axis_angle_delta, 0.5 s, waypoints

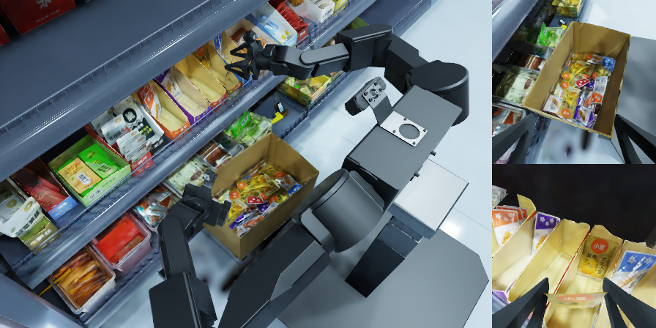R 559 -87 672, 88 41 -25, 45 -88 14, 57. L 316 239 543, 21 -74 -64, -97 -26 -2, 83. Camera -86 559 1455, 38 -42 -83, -74 -67 0

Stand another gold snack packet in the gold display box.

right position: 6.4 0.0 0.2; rotation: 0.02 1.00 -0.05 10.5; gripper: 5.3
left position: 0.0 0.0 0.0; gripper: 8.4
